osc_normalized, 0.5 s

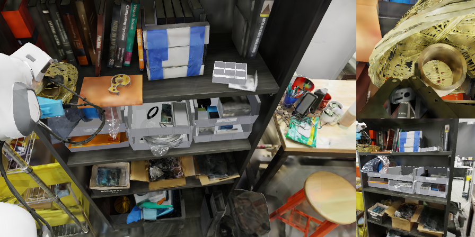R 465 476 556, 64 23 -73, -32 95 2, 55. Camera -16 3 1053, 63 8 -77, 13 -99 1

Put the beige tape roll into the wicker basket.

[0.008, 0.019, -0.027, 0.004, -0.012, 0.010, -0.73]
